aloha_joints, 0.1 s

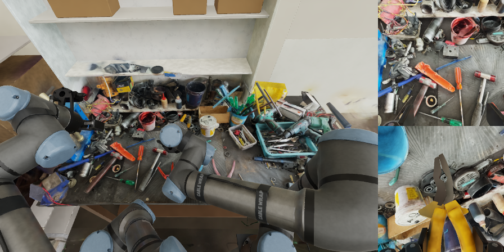R joints -26 -91 -115 -46 48 -96, 506 20 265, 70 -8 -71, 36 90 25, 57. L joints -43 -53 -111 -86 70 41, 370 370 421, 47 1 -88, 2 -100 0, 87. Camera -42 -29 923, 65 2 -76, 1 -100 -2
[-0.759, -0.917, -1.934, -1.496, 1.228, 0.724, 0.99, -0.450, -1.582, -2.015, -0.799, 0.835, -1.671, 0.65]

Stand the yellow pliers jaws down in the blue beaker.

[-0.759, -0.917, -1.934, -1.496, 1.228, 0.724, 1.00, -0.288, -1.374, -2.357, -0.611, 0.597, -1.956, 0.19]
